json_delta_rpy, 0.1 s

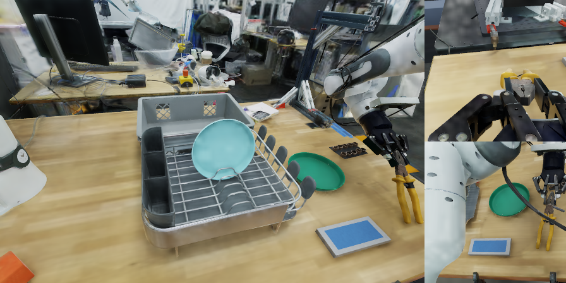R 454 -118 105, -91 8 -40, 9 100 -1, 30. Camera 125 539 480, 79 -20 -58, -21 -98 5

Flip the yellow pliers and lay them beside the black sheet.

{"arm": {"position": {"x": 11.8, "y": -1.2, "z": -8.0}, "rotation": {"roll": -0.4, "pitch": -4.3, "yaw": 0.0}, "grip": 0.00}}
